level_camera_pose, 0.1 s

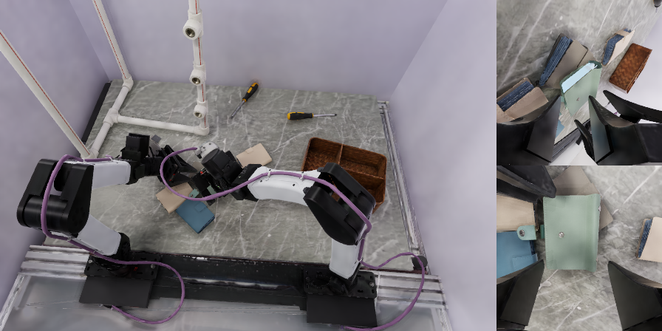R -76 842 443, -40 74 54, 75 -7 65, 88. L -173 849 485, 63 65 43, 53 -76 37, 39. Camera 910, 2 85 52, 100 -2 0
R481710361460574554575493565088 L457712371563565543553424537039

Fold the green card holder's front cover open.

R480710361457572554575495566088 L457712371563565543553424537040
